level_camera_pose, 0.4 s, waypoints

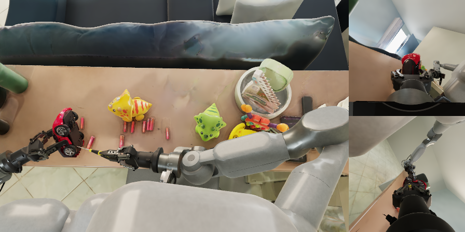R -227 797 104, -97 20 14, -12 -89 44, 14. L -369 811 172, 86 -1 51, 39 -62 -67, 88. Camera 892, 0 96 28, 100 0 0
R443699276403520514488411544014 L408703293586499551539438433088

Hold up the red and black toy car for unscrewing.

R442699276403520514488411544000 L408704293586500551539437433047
